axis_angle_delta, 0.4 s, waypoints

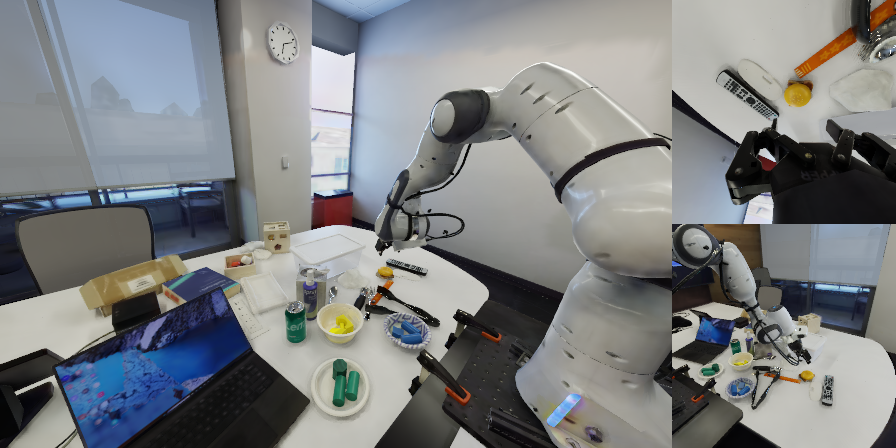R 598 -347 133, 33 -27 -90, 46 88 -10, 86. Camera 87 492 612, 67 -65 -34, -69 -73 3

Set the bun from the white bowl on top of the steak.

position: 0.2 0.0 -0.1; rotation: 0.05 -0.94 0.33 0.3; gripper: 8.6
